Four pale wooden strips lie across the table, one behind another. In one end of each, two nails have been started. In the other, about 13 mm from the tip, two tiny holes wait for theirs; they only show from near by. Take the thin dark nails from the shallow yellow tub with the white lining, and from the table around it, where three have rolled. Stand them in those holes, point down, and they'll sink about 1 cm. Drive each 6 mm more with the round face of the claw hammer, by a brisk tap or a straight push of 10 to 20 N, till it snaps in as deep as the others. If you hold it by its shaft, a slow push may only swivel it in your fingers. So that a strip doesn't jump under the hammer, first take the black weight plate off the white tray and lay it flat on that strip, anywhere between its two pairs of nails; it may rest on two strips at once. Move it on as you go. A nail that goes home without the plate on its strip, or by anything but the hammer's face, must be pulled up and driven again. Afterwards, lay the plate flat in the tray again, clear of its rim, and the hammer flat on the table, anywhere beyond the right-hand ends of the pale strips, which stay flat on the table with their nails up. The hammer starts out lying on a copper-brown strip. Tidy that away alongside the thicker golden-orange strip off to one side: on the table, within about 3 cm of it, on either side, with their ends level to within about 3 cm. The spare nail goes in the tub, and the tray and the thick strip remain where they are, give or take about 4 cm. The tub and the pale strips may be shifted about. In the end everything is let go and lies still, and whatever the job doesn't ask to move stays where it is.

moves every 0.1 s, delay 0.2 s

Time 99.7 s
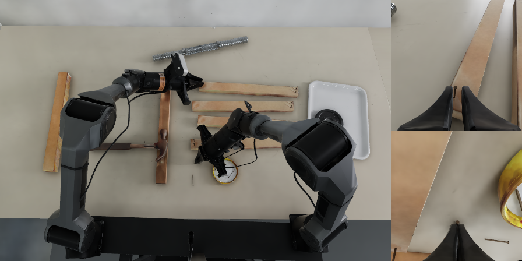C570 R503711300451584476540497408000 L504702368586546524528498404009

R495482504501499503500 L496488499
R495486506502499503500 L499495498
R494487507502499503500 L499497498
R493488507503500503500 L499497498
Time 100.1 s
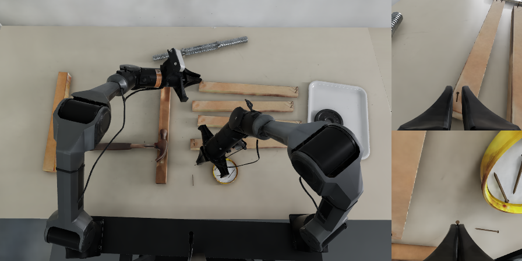C570 R503708299452584474540495409000 L503698368586546525529498404009

R493488507503500503500 L499497499
R494490506502500503500 L500497499
R496494504 L500498500
R498497501
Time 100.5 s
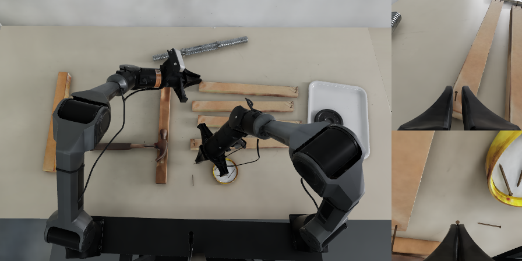C570 R502706300451584476541498409000 L502698368586546524528498404009

hold
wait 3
R502498503507496499500
R503495505513491498500
R505495508519487496500
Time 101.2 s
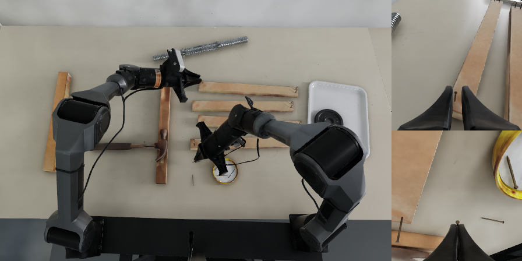C570 R501704301450583476541499409000 L502698367586545524528498404009

R506496508522485495500
R506497509522485495500
R506497509522484495500
R507498508522484495500
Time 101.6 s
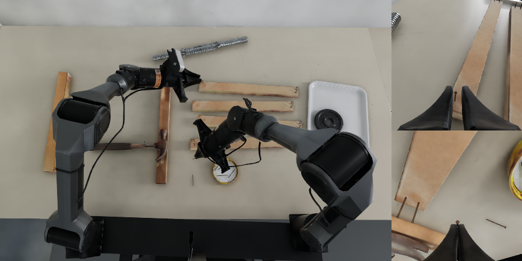C570 R502701303455588487553516417000 L502698367586545524528498404009

R508498508522484495500
R508498509522484495500
R507497510522484495500
R506497510522483495500
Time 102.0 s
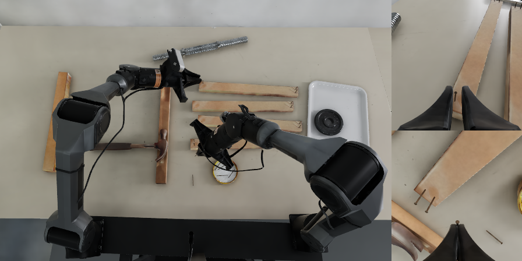C570 R504699305459591500567529432000 L502698367586545524528498404009

R506497510522483495500
R506497510522483495500
R505496510522483495500
R505496511522482496500
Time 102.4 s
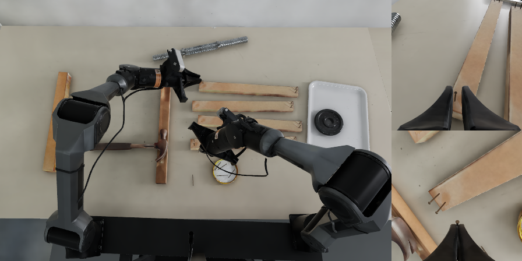C570 R506698308463592513579539452000 L502698367586545524528498404009

R504496511522482496500
R504496511521482496500
R504496511521481496500
R503495511521481496500
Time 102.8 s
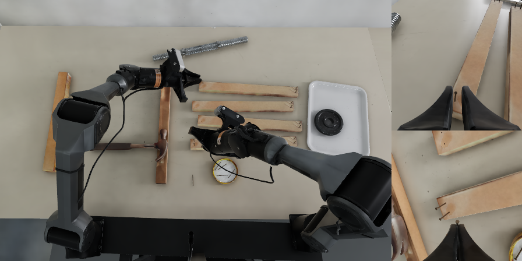C570 R507696311463589526587543476000 L502698368586545524528498404009

R503495511521480496500
R503495511521480496500
R503496511521480496500
R502496512521480496500
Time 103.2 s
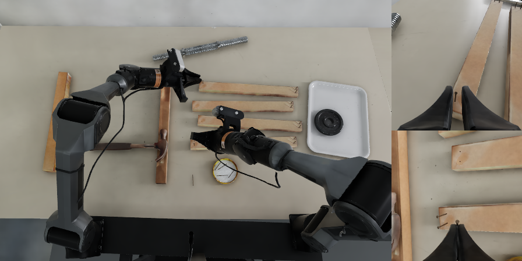C570 R509695314461585536591541502000 L502698368586545524528498404009

R503496513520480496500
R503495513520480496500
R504496513519479497500
R504497513519478497500
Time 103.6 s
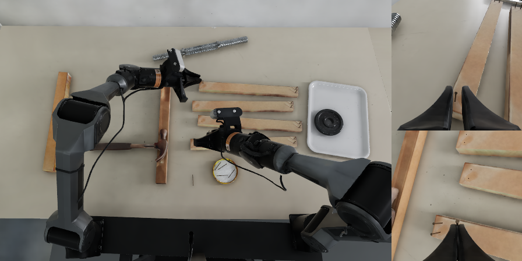C570 R511694318457579544590534528000 L502698368586545524528498404009

R503498512518478498500
R502500509516479498500 L499497490505499505505
R501503507512481498500 L499495483508499508505
R501504505510483498500 L498495480510498510500
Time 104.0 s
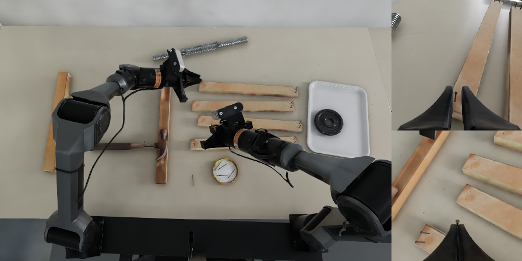C570 R513692323449571548582523552000 L502697367585546524528499404011

R500504502506488499500 L501498484508498508500
R499505501505489500500 L501500486507499507500
R499505500504490500500 L500502488506499506500
R499506500504490500500 L499502489505499506500
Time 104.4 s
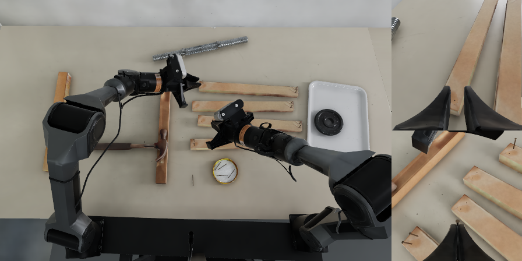C570 R514692326444568548575517564000 L502694362581551530528512405013

R499505499504491500500 L499502490504499506500
R499505499503491500500 L499502490504499506500
R499504499503491500500 L499502490504499505500
R499505499503491500500 L499503489504499505500
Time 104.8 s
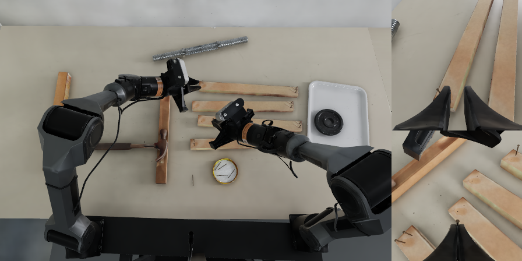C570 R514693327441566546570513570000 L501693359578554533527519405013

R498503499502493501500 L500504492502499504500
R496502498501495501500 L500504495501499503500
R496501498501497502500 L500504497
R496501498500497502500 L499504497
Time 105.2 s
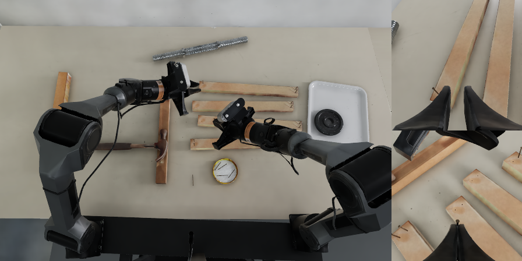C570 R515694327439566544566511574000 L502693357576555535526523406013

R496501498500497501500 L499505497
R497501498 L499505497
R498501499 L500504498
L500502499
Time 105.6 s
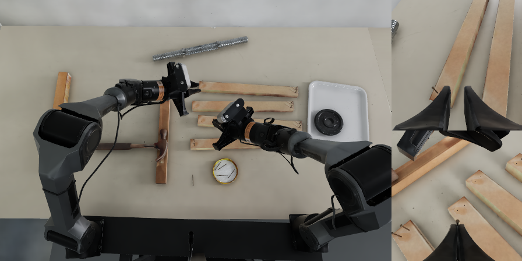C570 R515694327438566543564511576000 L501693356575556535526524406013

hold
R501501505504493501500 L499499489505501506500
R504504509507485501500 L499497478510502512500
R505505512509479502500 L499496471514504516500
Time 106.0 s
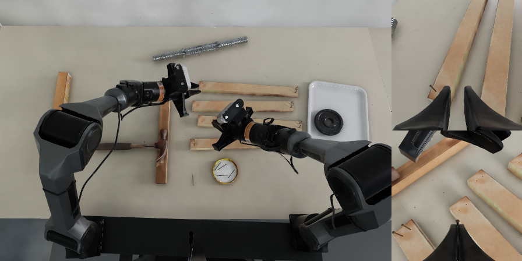C570 R514695327437565542563512576000 L501694355574557536526524407013

R506507512510476501500 L500495470516506517500
R502510512509476502500 L498496470516507518500
R499513511508477502500 L497498471515507519500
R498509507506485502500 L497499471514508519500
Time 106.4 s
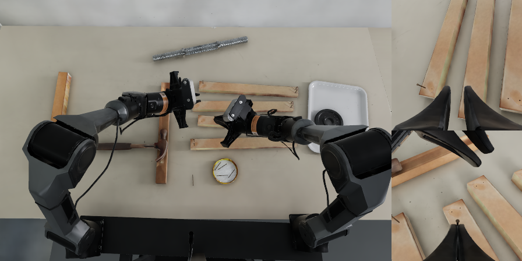C570 R516698332426560532543506590000 L501692345565564541513544411013

R499504502503492501500 L497500472513508519500
R500500500502497500500 L497501472512510519500
L497502472512510519500
L497503472511511519500
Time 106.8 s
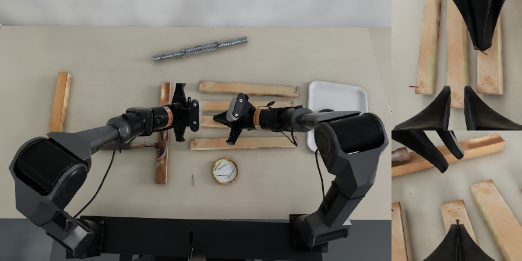C570 R515700333421557524531503595000 L501691334555570545494557418013

L497504472511512520500
L497504472509512519500
L497505472509513519500
L497505473508513519500
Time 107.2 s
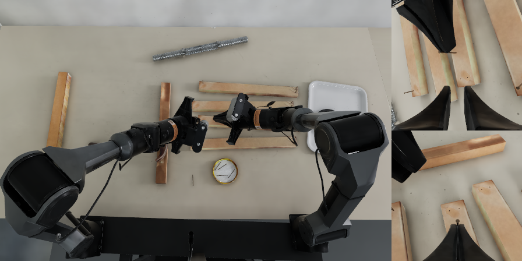C570 R516700333422557524531503595000 L501691325546576546470562428013

L497506474508515520500
L497507474507515520500
L497508474506515520500
L496508474505515520500
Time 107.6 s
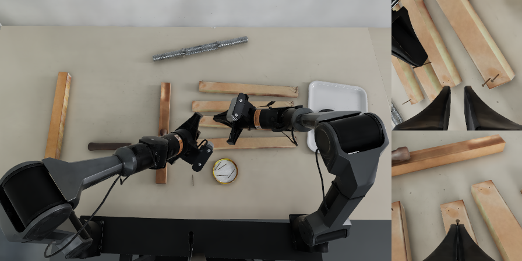C570 R516700333422557524531502595000 L500693315537581546445559440013

L496508474504515520500
L496509475503515520500
L497509476503515520500
L499509477502515519500
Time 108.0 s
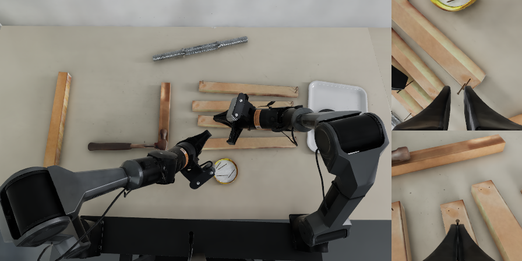C570 R516700333422557524531502595000 L499695306526586544424546454013

L500510478502516519500
L500511478501516520500
L499512478500516520500
L499512479500515520500
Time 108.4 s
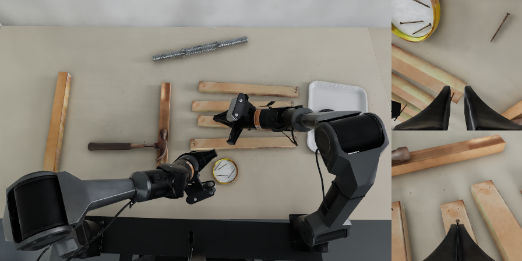C570 R516700333422557524531502595000 L499698297516590541409530470013

L499511481499513518500
L499509486500510514500
L500509490500508511500
L500509494500506508500
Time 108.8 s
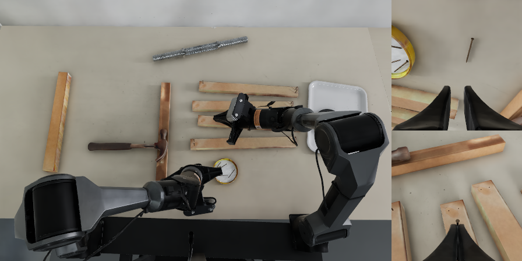C570 R516700333422557524531502595000 L499701290504592538402511484013

L501509496500504507500
L501509496500504506500
L501509496500504506500
L501509496500504506500
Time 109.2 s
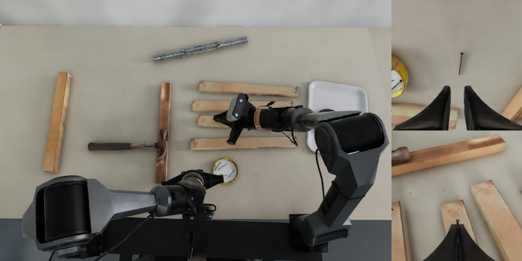C570 R516700333422557524531502595000 L499704288500593538401504489013

L501507498500503505500
L501505500500502504500
L501503501
L501502502
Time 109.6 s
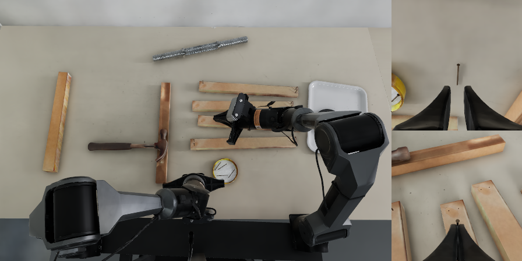C570 R516700333422557524531502595000 L499706286497593537400500493013

L501501502
L501501502
L501501501
hold
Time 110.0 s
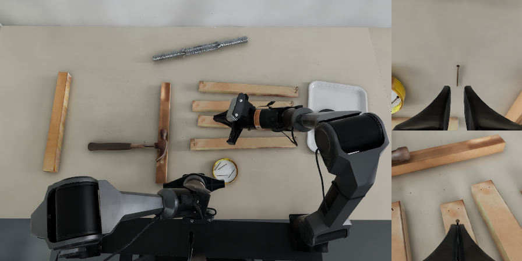C570 R516700333422557524531502595000 L499706286496593537400499493013

hold
hold
hold
R493502503 L500503500500501500500
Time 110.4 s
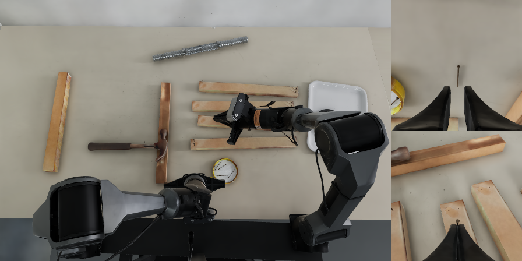C570 R516700333422557524531502595000 L499706286495593537400498493013

R487503505 L499506500500502500500
R487504504 L500506500
R486507503 L500508500
R488508503 L499509500
R488508503 L498509500
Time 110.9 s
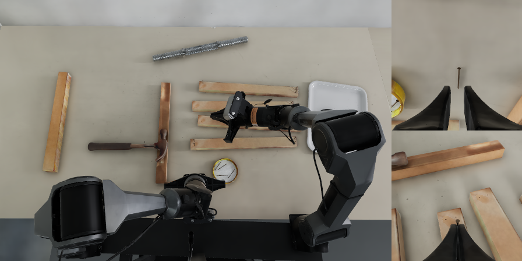C570 R512700335421556524530501595000 L499707286496593537400498494013

R489507503 L498508500
R490507502 L498508500
R491506502 L498507500
R492506501 L498508500
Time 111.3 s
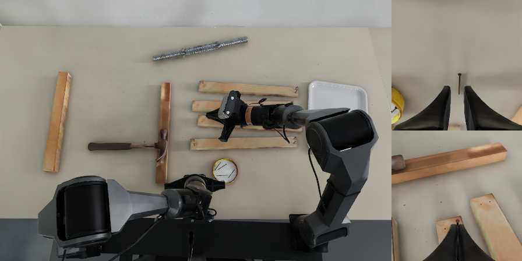C570 R509701336421556524530500595000 L499709286496593537400497495013

R492507502 L498509501
R494506501 L498508501
R497506500 L498506501
R498505499 L497503501
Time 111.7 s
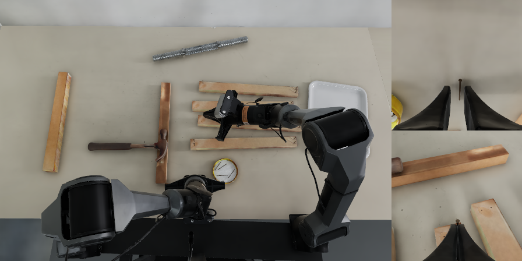C570 R507701337421556524530500595000 L499711286496593537400497495013

R499505499 L497503501
R499505499 L497503500
R499505499 L497503500
R499504499 L497503500
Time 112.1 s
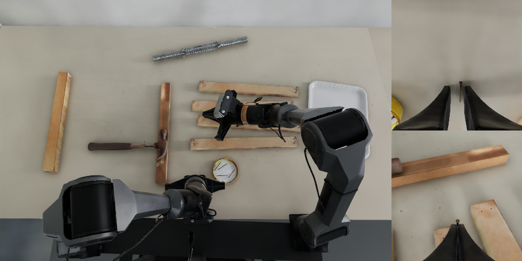C570 R507701337421557525530500595000 L499711286496593537400498495013

R499502499 L497503500
L497502500
L497502500
L497502500
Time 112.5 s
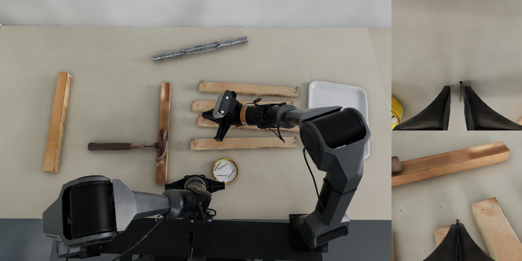C570 R507702337422557524531501595000 L499711286496593538400498495013

R500502499 L497502500
R499503499 L497502500
R499504499 L497502500
R499504499 L497502499
R500504499 L498502499
R500504499 L498502499
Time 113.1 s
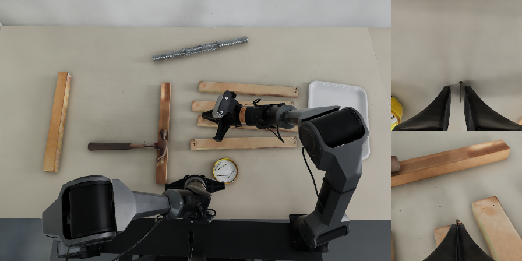C570 R506703337422557525532503595000 L499711286497593538400498496013

R500503499 L498502499
R500502499 L498502499
L498502499
L498502499
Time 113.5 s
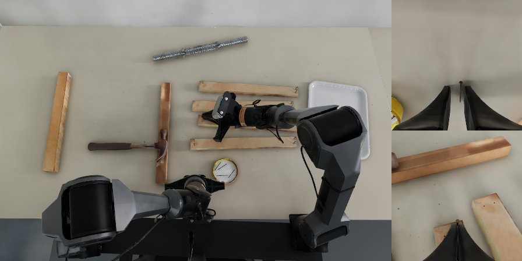C570 R507705337422558525532502595000 L499711286497593538400498496013

L498502499
L498502499
L498502500
L498502500
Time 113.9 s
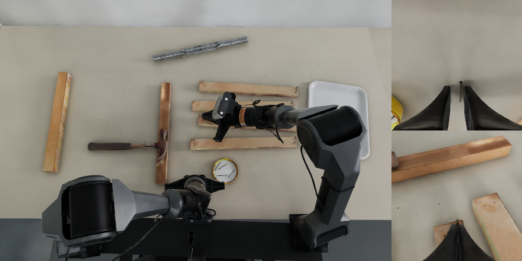C570 R507705337422558525531502595000 L499711286497593538400498496013

L498502499
L498502499
R500499499500500500514 L498502499500500500487
R500500499500500500509 L498502499500500500487
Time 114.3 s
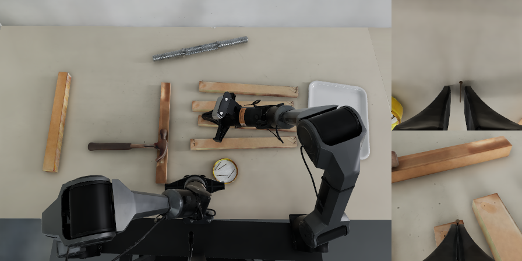C570 R506705337422557525531502595000 L499711286497593538400498496013

R500500499500500500505 L496502500
L496502500
L496502500
L496502500
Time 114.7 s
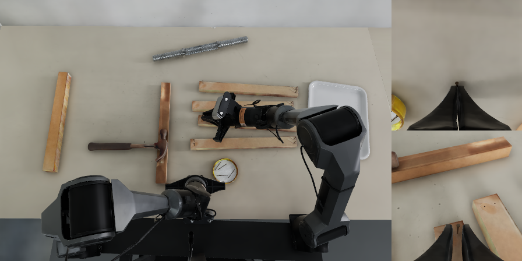C570 R506705337422557525531502595010 L500711286499593537400500496001

L496502500
R500498500 L496501500
R501498500 L496501500
R503493499 L496496500
R505487498 L496490500
R507480497 L496482500
R509477498 L498475500
R508483499 L501478501
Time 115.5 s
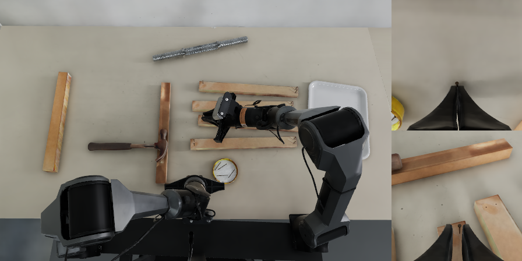C570 R507702336422557524531502595010 L499711286497593537400498496001

R506491500 L504484501
R504497501 L506489501
R504499501 L507490502
R503499502 L508491502
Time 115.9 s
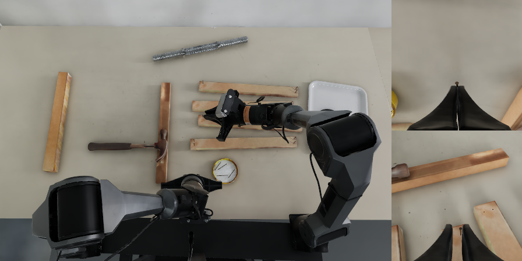C570 R508698335421557524530502595010 L497707286495593537400496496001

R503499502 L506492501
R503499502 L504495500
R502499501 L501498500
hold
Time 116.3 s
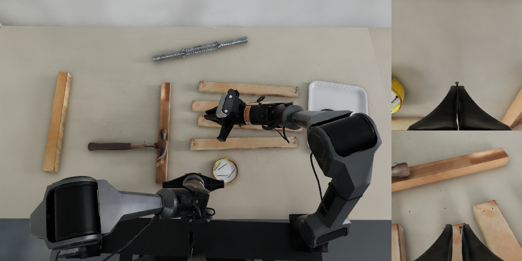C570 R509698335421557524530502595010 L498705287497593538400498495001

hold
hold
hold
L500494506500495493500
L500488513500490487500
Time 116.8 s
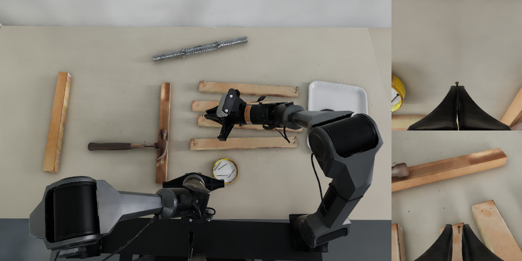C570 R509697335422557524531501595010 L498705287497593538400498495001

L499484519500486481500
L498485522500484480500
L498491515500490486500
L499492514500491487500
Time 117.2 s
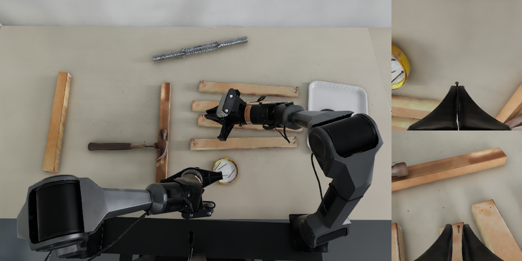C570 R509697335422557524531501595010 L498700291507592538403515482001

L499493513500491488500
L499492514500491487500
L499495510500494491500
L499497508500495492500
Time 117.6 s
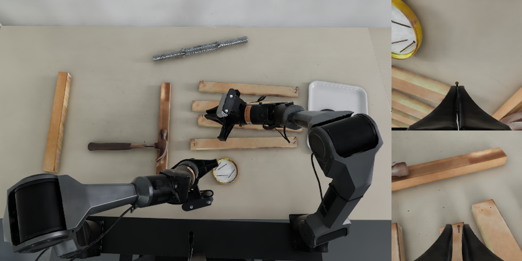C570 R509697335422557524531501595010 L498697296515591540408528472001

L499498507500495493500
L499497508499495493500
L499497508499495493500
L499497508499495493500
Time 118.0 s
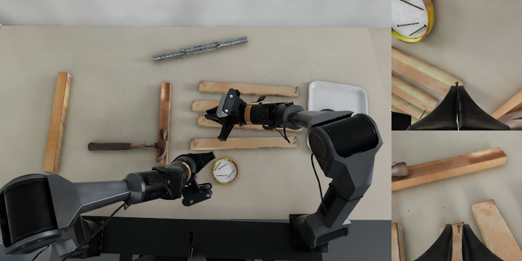C570 R509697335422557524531501595010 L498695298520589541412535467001

L499498507499494493500
L499499504499496495500
L499500502500498497500
hold
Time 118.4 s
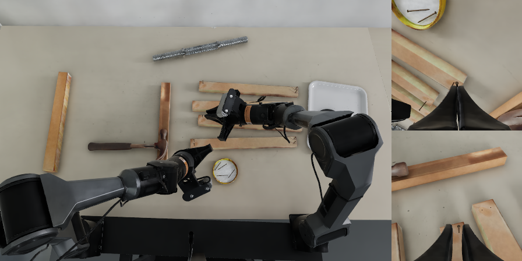C570 R509697335422557524531501595010 L497693301523588541417540461001

L499502500
L500502500
L500502500
hold
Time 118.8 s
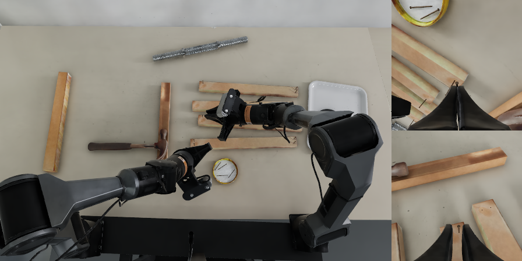C570 R509697335422557524531501595010 L497693301523588542417540461001

L499497508499495492500
L498492516498490486500
L498488523497486481500
L500486524497484480500
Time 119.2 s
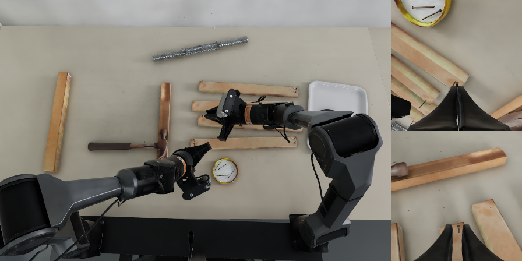C570 R509697335422557524531501595010 L497693303527586542422546457001

L500487525497484480500
L500488525496484480500
R502499495496507500500 L499490525495485480500
R504499490493515499500 L499490526495485479500
